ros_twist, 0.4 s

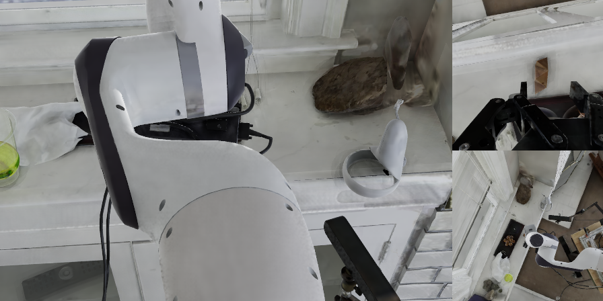R 441 517 76, 12 7 -99, -53 85 -1, 54. Camera -9 117 748, 52 40 -75, 61 -79 1

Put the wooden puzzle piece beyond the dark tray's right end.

twist: {linear: {x: 0.000, y: 0.000, z: -0.001}, angular: {x: 0.00, y: 0.00, z: 0.00}}
gripper: {position: 0.054}
